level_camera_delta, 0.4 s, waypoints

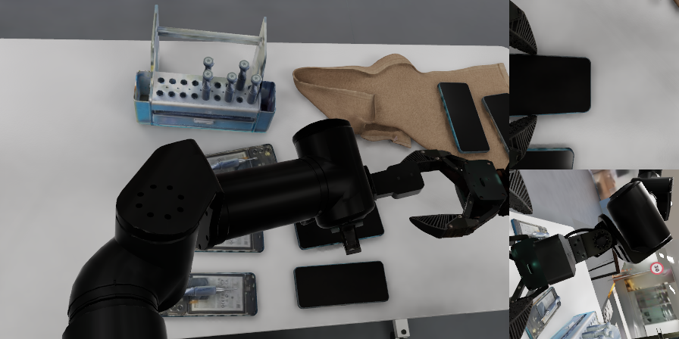R 327 706 277, -99 15 -6, -1 30 95, 94. L 309 885 285, 36 93 8, 21 0 -98, 74. Camera 889, 14 91 39, 99 -15 0

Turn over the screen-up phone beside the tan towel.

R500500501500500502499 L500469498499499494482
